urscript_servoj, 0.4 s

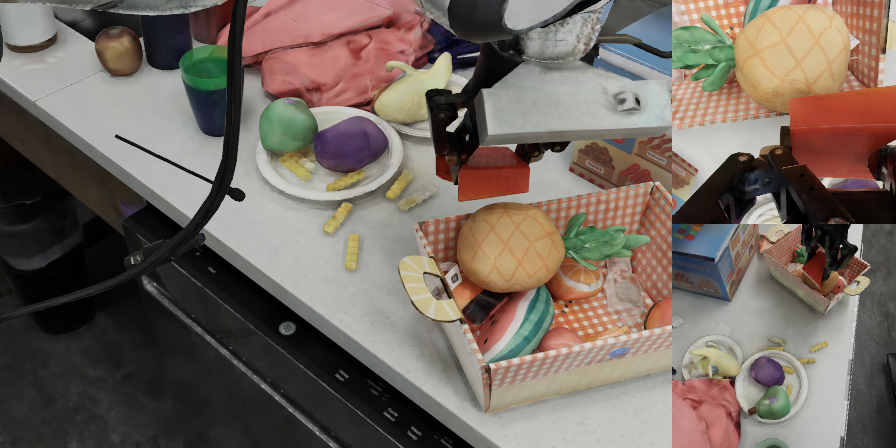R joints -3 30 -10 -85 18 119 -60, 719 -96 161, 14 18 -97, -66 75 4, 52. Camera 154 -315 632, 61 42 -67, 56 -83 0
servoj([-0.0552, 0.5157, -0.1742, -1.4766, 0.3217, 2.0702, -1.0553])
rq_move(105)

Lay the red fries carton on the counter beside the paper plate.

servoj([0.0421, 0.4270, -0.1646, -1.6161, 0.3315, 2.1784, -0.9043])
rq_move(219)
